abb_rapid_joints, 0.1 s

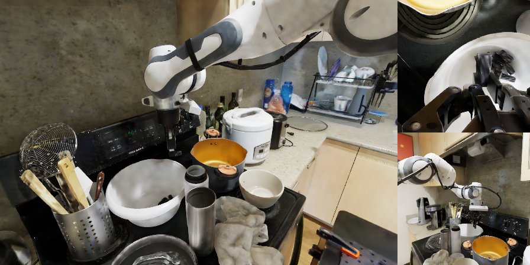R joints 1 32 6 -86 -1 115 -50, 690 77 188, -1 0 -100, -81 58 1, 10. Camera 205 443 542, 62 -66 -42, -73 -68 -2
MoveAbsJ [1.0,32.5,6.0,-85.9,-1.2,115.4,-49.6], vmax, fine, tool0;
g_MoveTo 10.3;

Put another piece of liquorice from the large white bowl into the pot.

MoveAbsJ [-1.9,28.1,4.9,-92.0,-0.7,117.4,-52.3], vmax, fine, tool0;
g_MoveTo 0.1;
